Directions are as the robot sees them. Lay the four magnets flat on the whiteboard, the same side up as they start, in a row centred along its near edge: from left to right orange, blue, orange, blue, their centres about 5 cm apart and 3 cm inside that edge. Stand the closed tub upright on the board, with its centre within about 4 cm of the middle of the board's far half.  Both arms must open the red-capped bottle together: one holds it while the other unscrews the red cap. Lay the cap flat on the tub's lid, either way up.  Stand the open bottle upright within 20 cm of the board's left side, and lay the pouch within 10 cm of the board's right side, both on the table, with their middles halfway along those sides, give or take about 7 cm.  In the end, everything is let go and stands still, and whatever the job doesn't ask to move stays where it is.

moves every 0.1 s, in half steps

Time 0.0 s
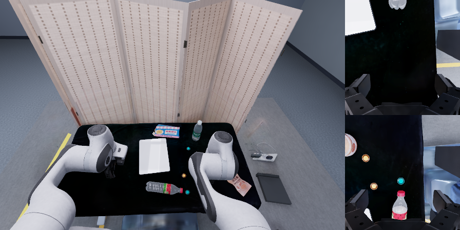C547 R555715345501600499495499400085e551630226 L433716349500600500494500400085e425630231

R502514514 L516512500
R506528528 L531526499
R510550546 L554544499
R514570557 L571560497
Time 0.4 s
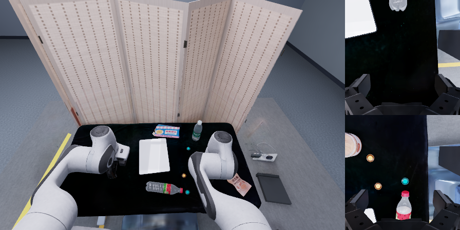C547 R555717349501600502495502400085e551629229 L436718349500600501493501400085e425630231

R518582565 L581570498
R520588569493500499500 L582576499497498498500
R523586571493500499500 L582576499
R524580573493500499500 L581576500
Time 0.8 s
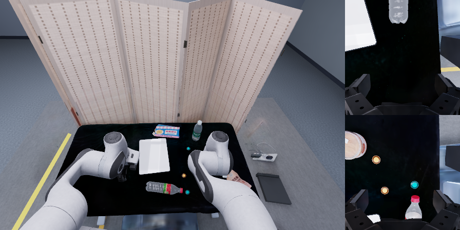C547 R557728357501600502494502400085e552624243 L447727349500600502491502400085e425628235

R526576574493500499500 L581576500496498499500
R527576575 L581574500
R526576577 L582574499
R526578577 L582576499
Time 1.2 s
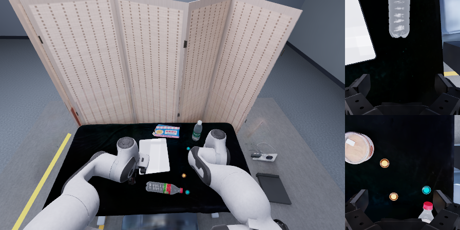C547 R559738367500600501494501400085e552622259 L458735349499600502490502400085e427626242

R525580575 L582576499
R525580575 L581576498494498498500
R525580575 L582576496494498498500
R525580575 L584576497494498498500
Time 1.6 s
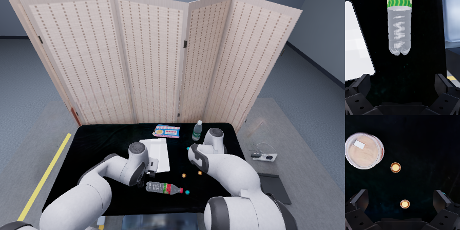C547 R561748377500600500493500400085e553623275 L469745348499600503489502401085e430623252

R523582577 L585574498494496498500
R523582577 L587574500494496498500
R523582577 L587574503495496496500
R523584577 L589574504494498498500
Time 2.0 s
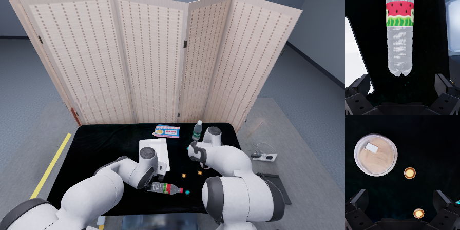C547 R563757386501600500494500400085e554627289 L480753348500600503489503401085e434622263

R523584577 L587574503494498498500
R521580573 L582572503
R517564556 L562558506
R513554541 L555554505
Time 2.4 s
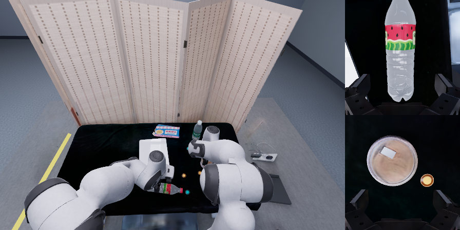C547 R565767395501600499494499400085e555632301 L490761348501600501489501401085e438623274

R510544526 L546546506
R508538519 L542542505
R507532513 L539540503
R507528511 L532534502
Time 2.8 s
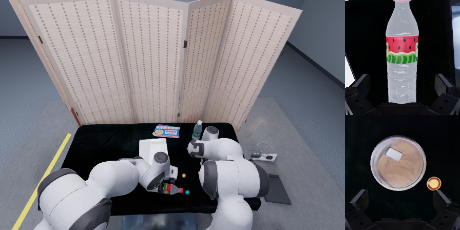C547 R566771397501600499494499400085e556634305 L495766348501600501489501401085e440624281

R505522509 L524532501
R507518508 L520532500
R507516508 L517532501
R505514507 L517534501
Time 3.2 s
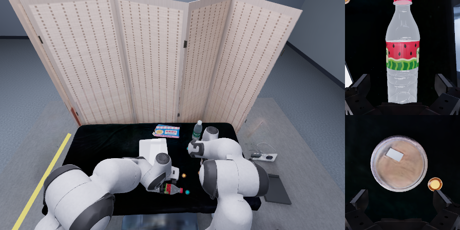C547 R566771397502600499494499400085e556635306 L497768348501600501489501401085e441625285

R505514507 L517534501
R505514507 L514532501
R503512505 L514526501
R499506504 L512520501
